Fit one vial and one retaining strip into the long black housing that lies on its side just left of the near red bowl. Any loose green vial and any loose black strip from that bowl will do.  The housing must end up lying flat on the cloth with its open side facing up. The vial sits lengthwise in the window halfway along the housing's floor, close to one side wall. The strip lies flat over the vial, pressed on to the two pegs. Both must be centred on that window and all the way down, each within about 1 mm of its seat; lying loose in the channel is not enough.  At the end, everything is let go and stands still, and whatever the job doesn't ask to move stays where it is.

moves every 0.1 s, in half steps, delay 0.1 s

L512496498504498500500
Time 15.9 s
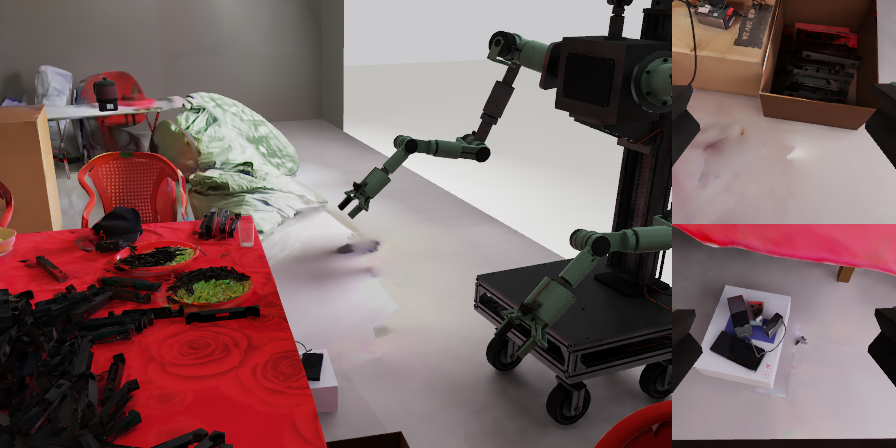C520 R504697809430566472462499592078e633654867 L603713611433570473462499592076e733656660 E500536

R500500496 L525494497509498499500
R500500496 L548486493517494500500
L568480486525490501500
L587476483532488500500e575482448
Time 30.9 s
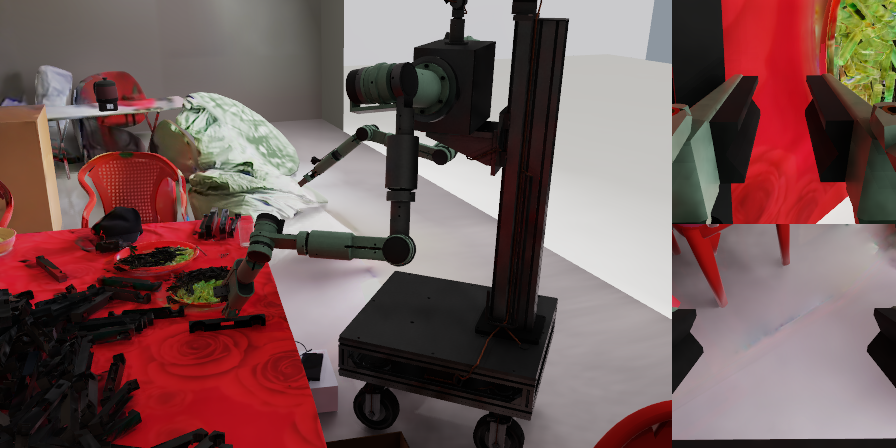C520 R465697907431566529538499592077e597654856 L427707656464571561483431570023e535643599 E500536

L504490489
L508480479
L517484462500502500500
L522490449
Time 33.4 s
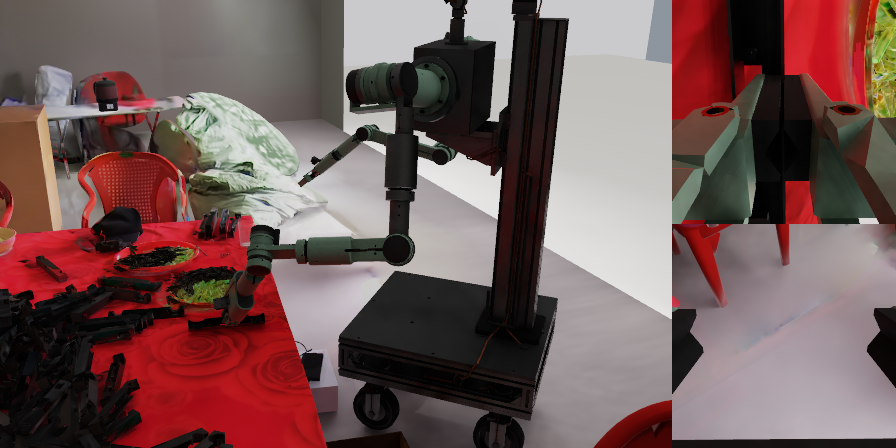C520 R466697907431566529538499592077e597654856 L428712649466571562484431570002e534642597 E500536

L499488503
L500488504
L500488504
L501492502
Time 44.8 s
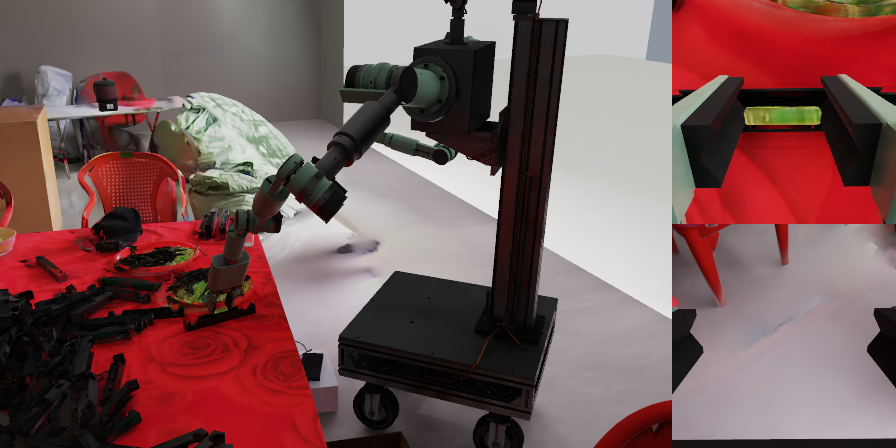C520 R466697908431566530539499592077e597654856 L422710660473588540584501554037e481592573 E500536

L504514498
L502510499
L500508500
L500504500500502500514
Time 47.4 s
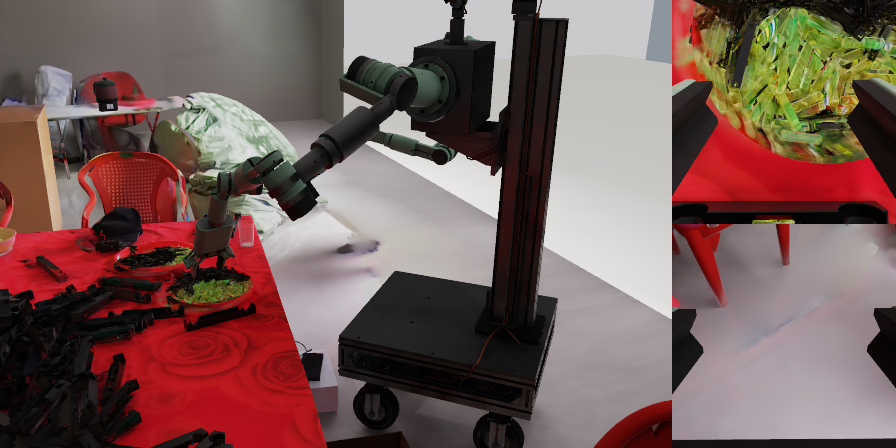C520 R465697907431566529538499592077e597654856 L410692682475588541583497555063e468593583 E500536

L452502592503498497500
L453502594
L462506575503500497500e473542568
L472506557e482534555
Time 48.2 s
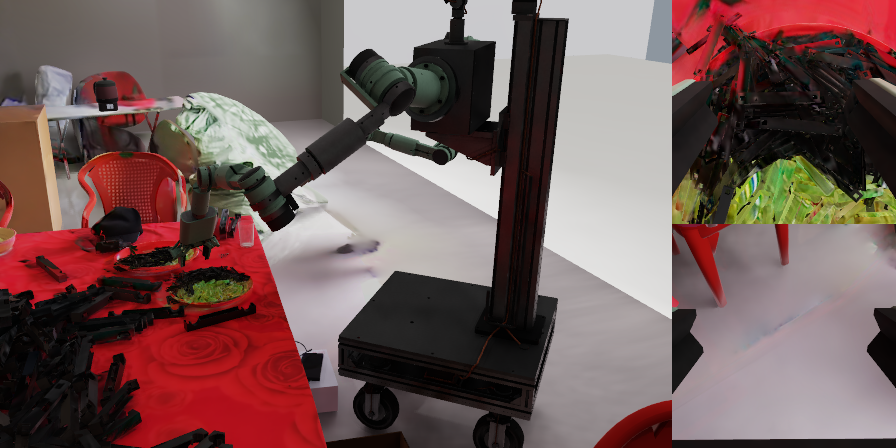C520 R466697908431566530539499592077e597654856 L396697707478588543583494556063e457607606 E500536

L497510503
hold
hold
hold
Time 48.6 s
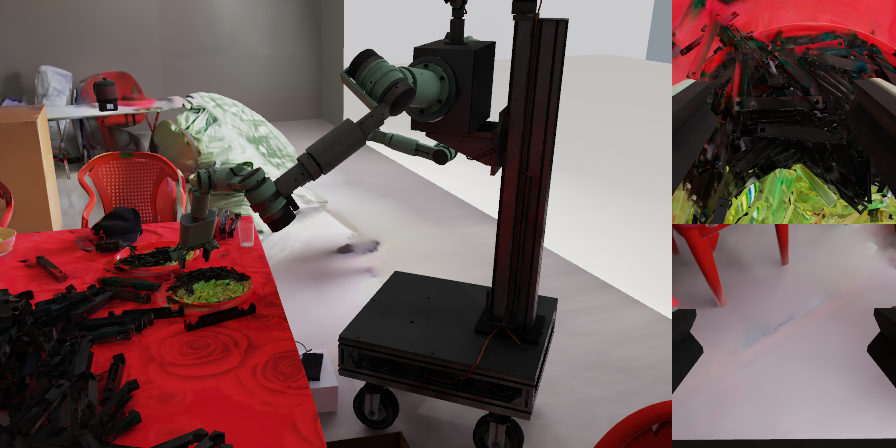C520 R466697908431566530539499592077e597654856 L396699707478588543583494556063e457608608 E500536

hold
L497508503
L493516505
L494518507
L495518509
L496516506
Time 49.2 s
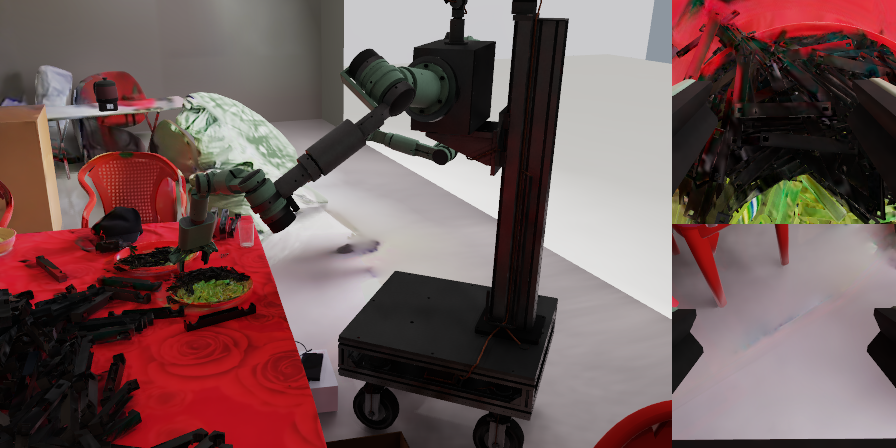C520 R466697908431566530539499592077e597654856 L395702708478588543583494556063e457609610 E500536

L498512505
L500508504
L500506504
L499504503
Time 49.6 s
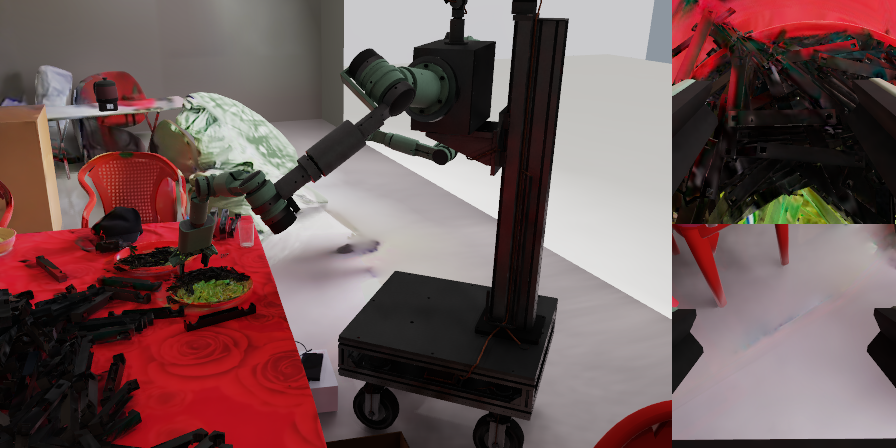C520 R466697907431566530539499592077e597654856 L394704709478588543583494556063e457611611 E500536

hold
hold
hold
L500500500500500500495
L500500500500500500495
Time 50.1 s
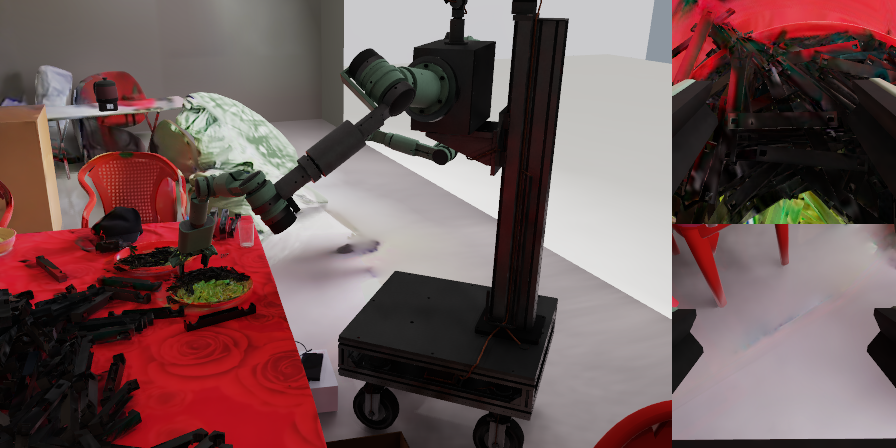C520 R466697907431566530539499592077e597654856 L394704710478588543583494556063e457611612 E500536

L500500500500500500495
L500500500500500500494
L500500500500500500494
L500500500500500500494
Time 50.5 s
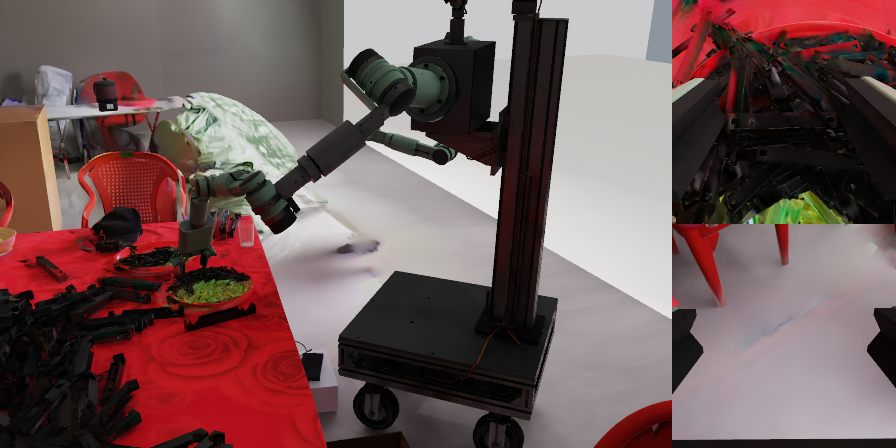C520 R466697908431566530539499592077e597654856 L394704710478588543583494556055e457611612 E500536

L500500500500500500494
L502500499500500500495
L500500500500500500495
L500500500500498500507
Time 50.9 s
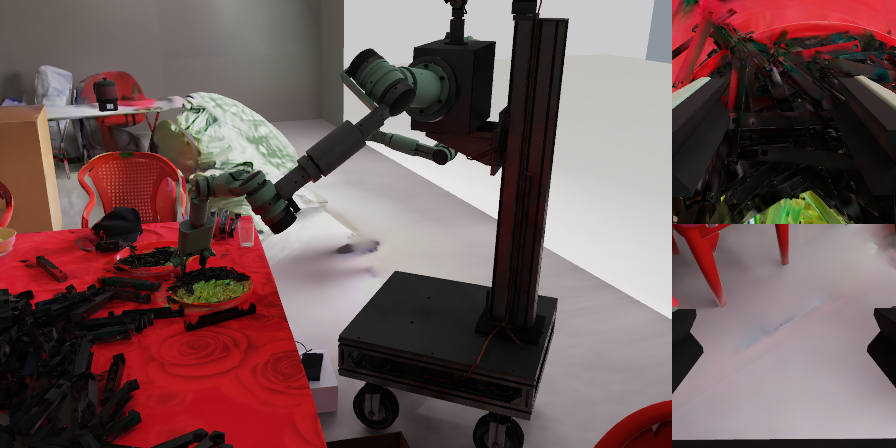C520 R466697907431566529538499592077e597654856 L394704710478588543583494556052e457611612 E500536

hold
hold
hold
hold
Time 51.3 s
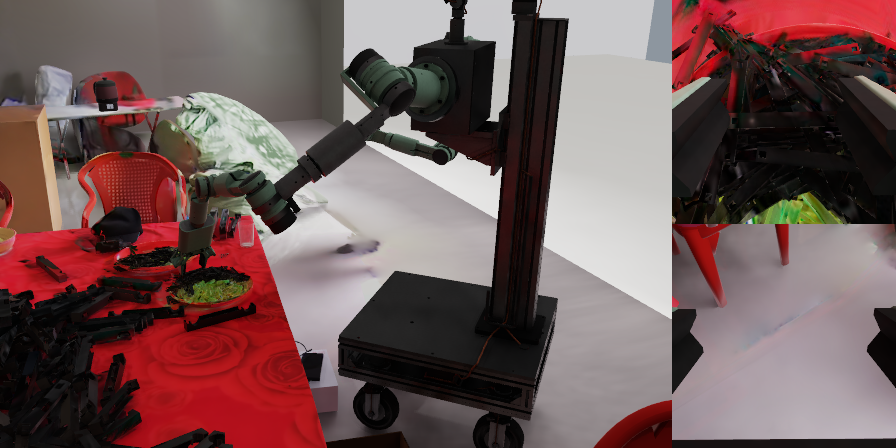C520 R466697907431566529538499592077e597654856 L394704710477587543582493556052e457611612 E500536

L500490500
L499480498
L500474500
L499472498
L512478477499502503500
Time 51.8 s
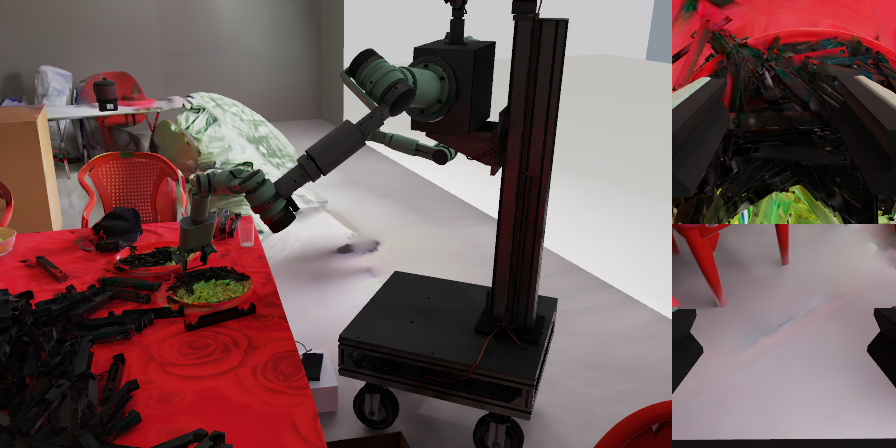C520 R466697907431566529538499592077e597654856 L395701710478588543583493556052e457609610 E500536

L523486453
L539494420497500503500
L552496399495500504500
L553502396495502504500
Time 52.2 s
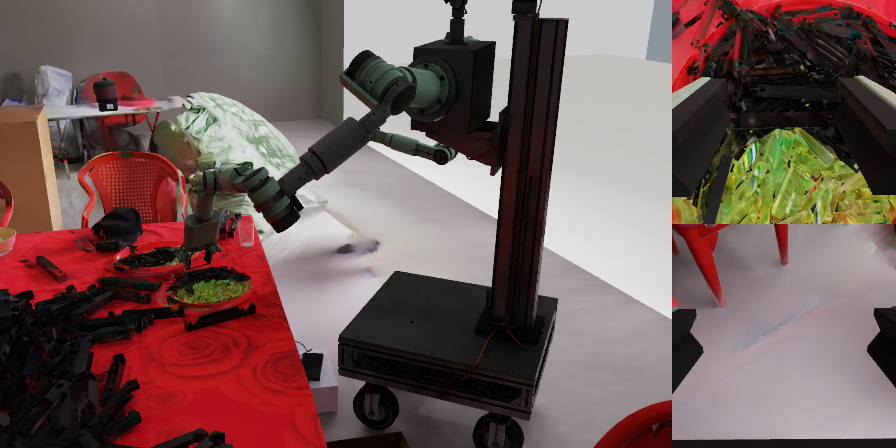C520 R466697908431566530539499592077e598654856 L401697699476587543583496555052e461605599 E500536

L550506400
L552518399497500503500e559470424
L553528396e564472431
L550534413496500502500
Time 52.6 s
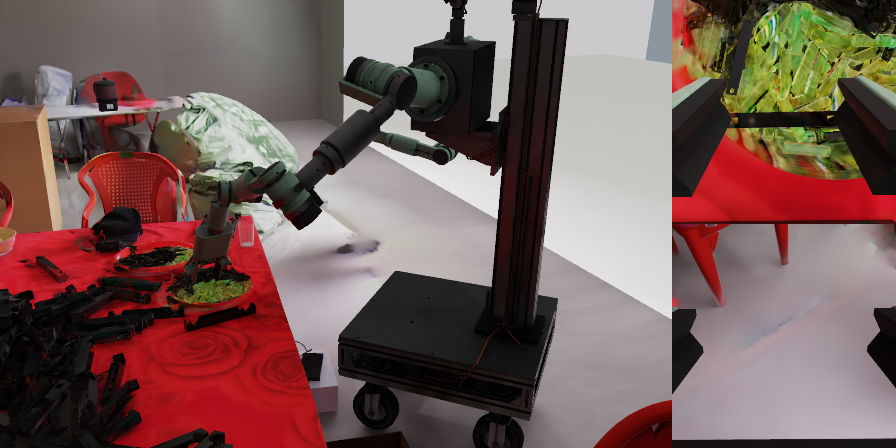C520 R466697908431566530539499592077e597654856 L412699679474587541584499555052e472598582 E500536

L539534429
L526532458
L514532477
L505524491
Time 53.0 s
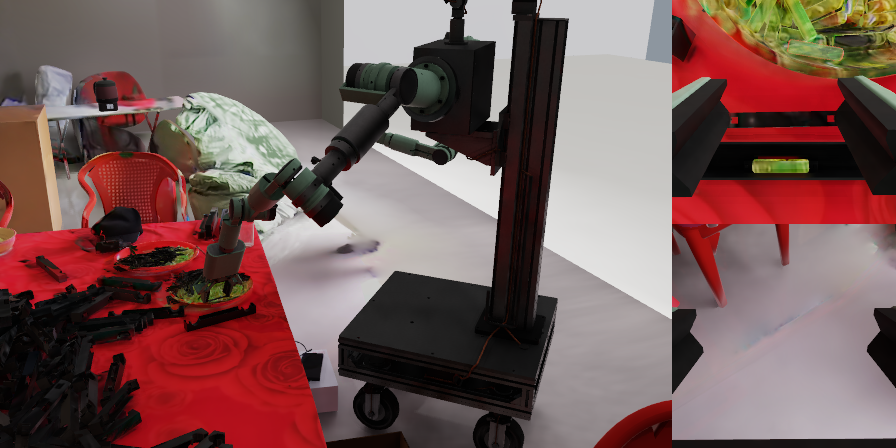C520 R466697907431566529538499592077e597654856 L418706666473588540584501555052e480595575 E500536

L505520496
L504510498
hold
hold
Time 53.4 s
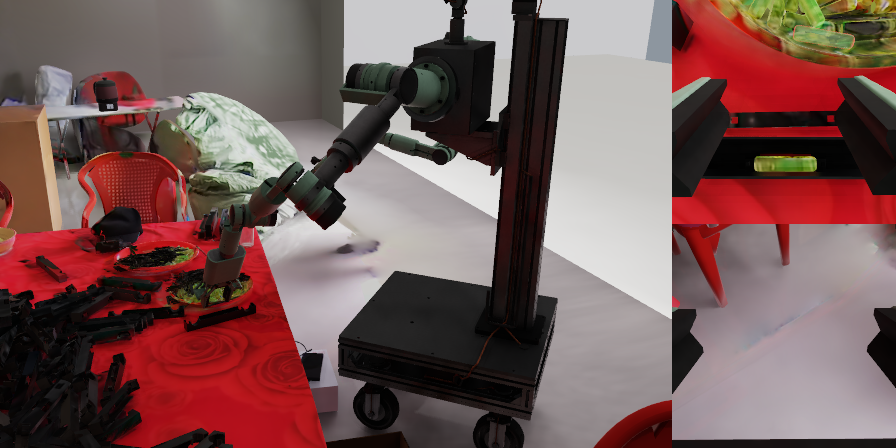C520 R465697907431566529538499592077e597654856 L419708665473588540583501555052e481596575 E500536

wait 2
L507502491500502500500
L512504482
L517508478500504500500
L518510477
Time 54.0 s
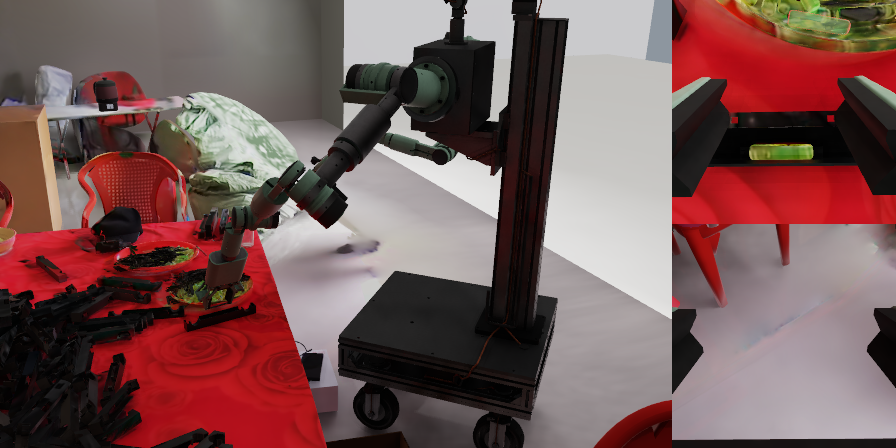C520 R466697907431566529538499592077e597654856 L420709663473587541584501554052e482595574 E500536

L510512483
L505512491
L503512497
L502514499
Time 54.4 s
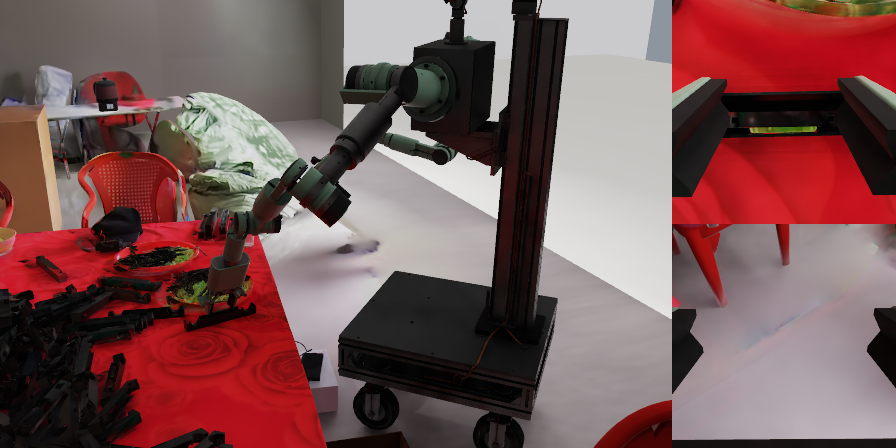C520 R465697907431566529538499592077e597654856 L422711660474587541585501553052e483594573 E500536

L502512499
L500508500
L500504500500502500514
L500502500500502500512
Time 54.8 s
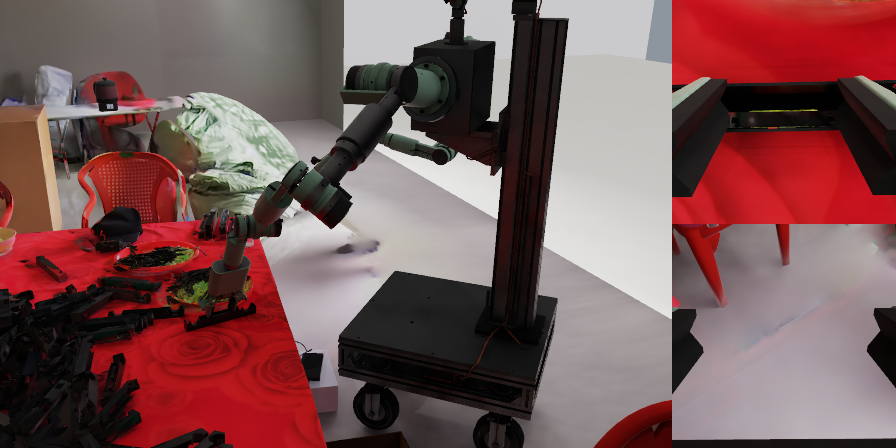C520 R465697907431566529538499592077e597654856 L423714659474588541585501553052e483595573 E500536

L500500500500500500509
hold
hold
hold
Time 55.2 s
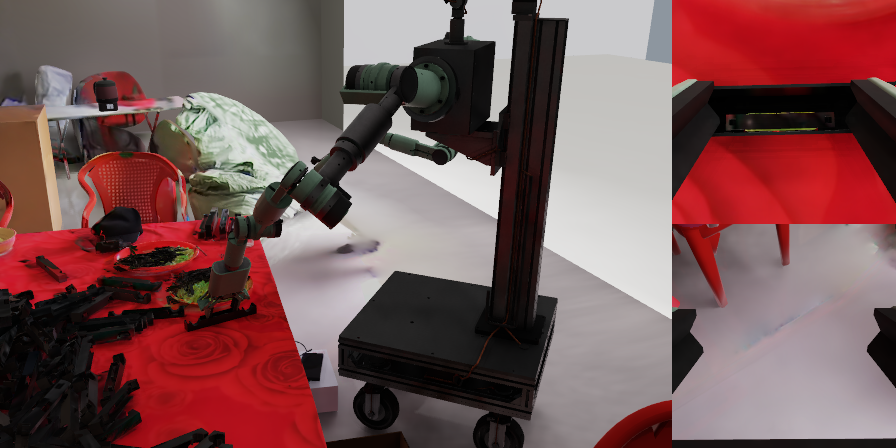C520 R465697907431566529538499592077e597654856 L423714660474587541585501552062e483595573 E500536

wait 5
L500492500
L500484500
L500478500
L499476498
L499484498498486494464
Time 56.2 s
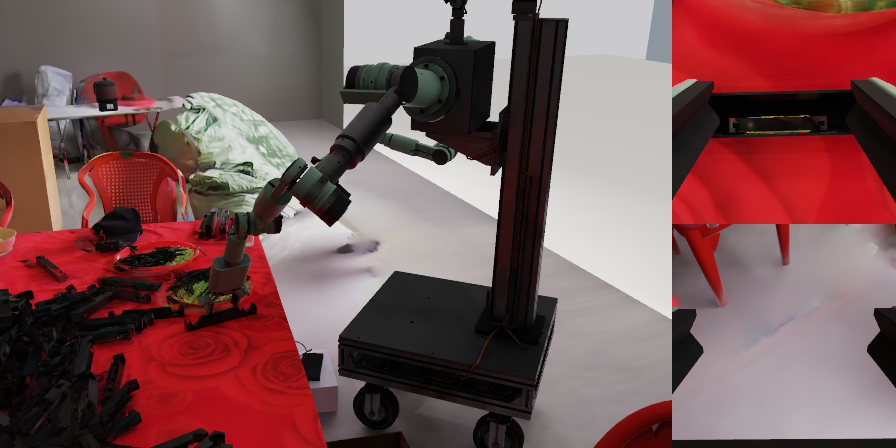C520 R465697907431566529538499592077e597654856 L423710660474587541585501552062e483594573 E500536

L499490498498474490464
L502492499496452485473
L503492497494432476492
L504494498494418470506
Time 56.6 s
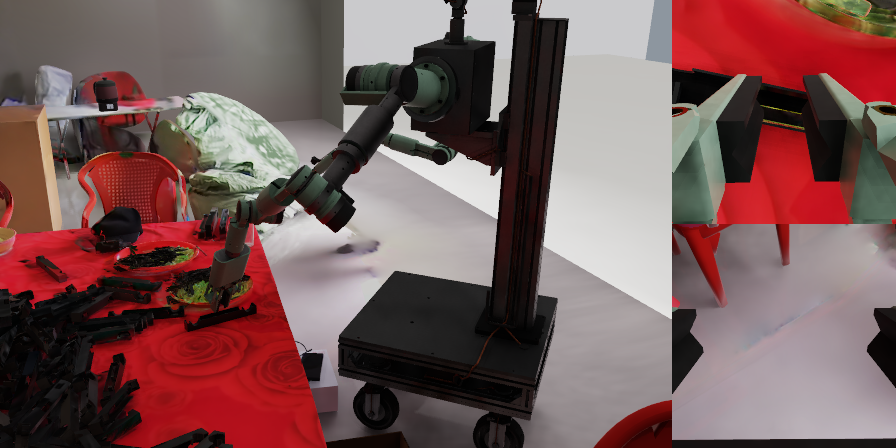C520 R465697907431566529538499592077e597654856 L423708658473591531566494575021e485599574 E500536

L500492500492406466500
L499490503492406466500
L499492503492406466500
L502494504492414471500e469562581
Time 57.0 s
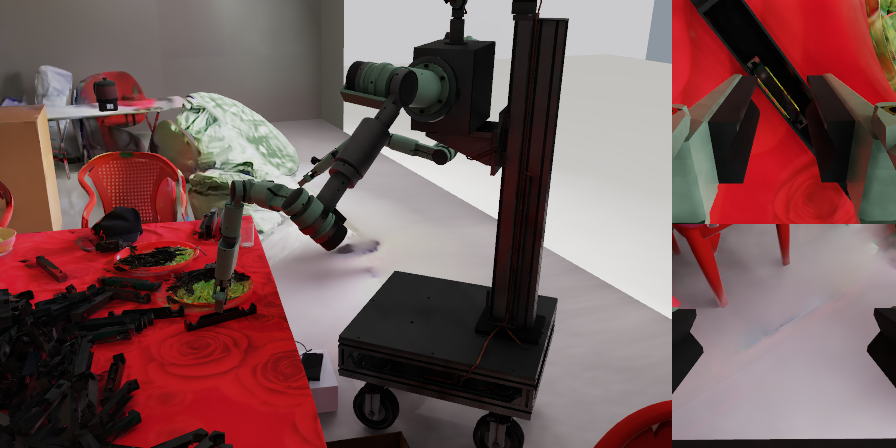C520 R465697907431566529538499592077e597654856 L424707657484598509499491600024e482614585 E500536

L502494506493424475500e475552574
L503496503496446480500
L503496501499466487500
L502504495499484494500
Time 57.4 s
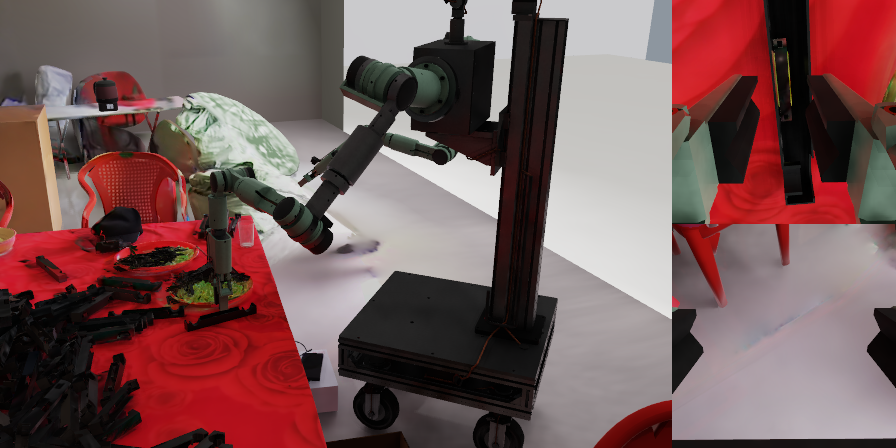C520 R466697907431566529538499592077e597654856 L424706657499600500451499587024e477622598 E500536

L506514493
L505518491
L505518491
L502512495
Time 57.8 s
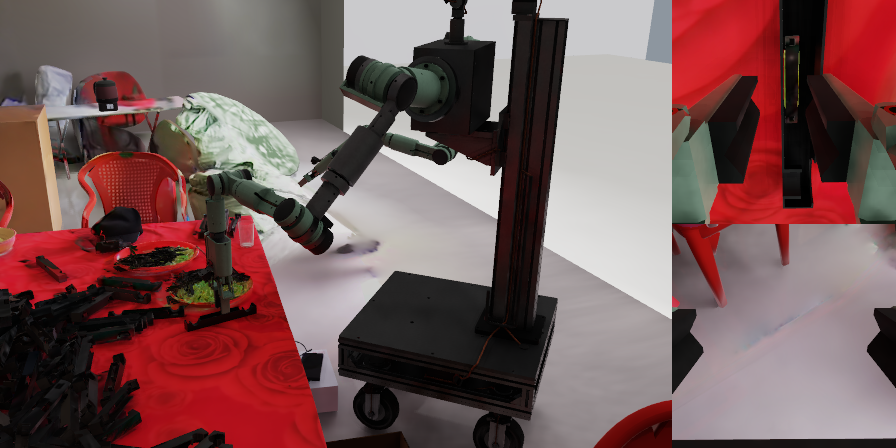C520 R466697907431566529538499592077e597654856 L425709656501600500447500585024e477623599 E500536

L502504499
hold
hold
L500504496
L503506492
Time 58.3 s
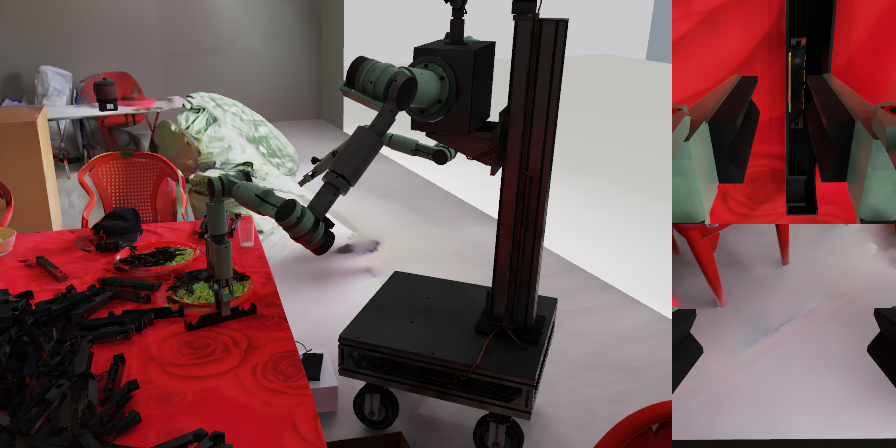C520 R466697907431566529538499592077e597654856 L426710655501600500447501585024e478623598 E500536

L504508494
L503510497
L501510497
L500510500
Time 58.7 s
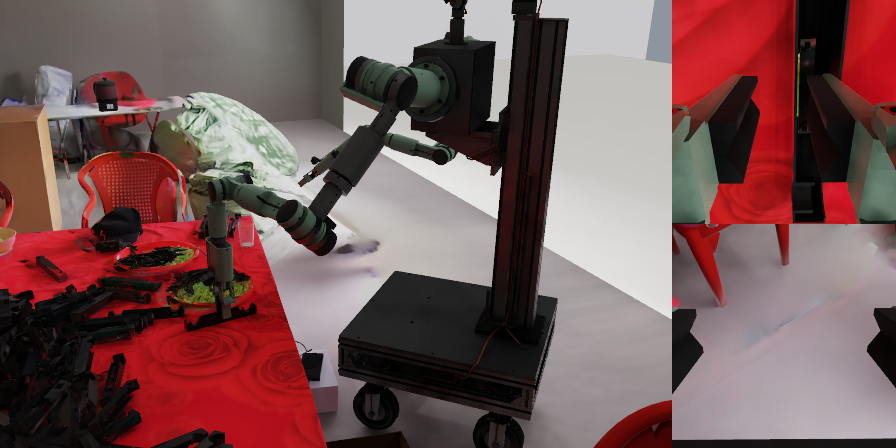C520 R466697907431566529538499592077e597654856 L426712654501600500447500585024e478624598 E500536

L500510500
L500510500
L500510500
L500508500
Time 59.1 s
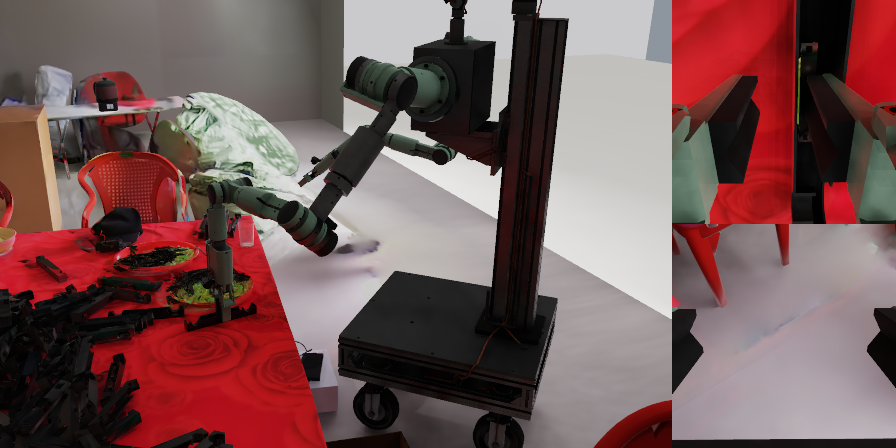C520 R466697907431566529538499592077e597654856 L426713654501600500447500585024e479624598 E500536

L500506500
L500506500
hold
hold
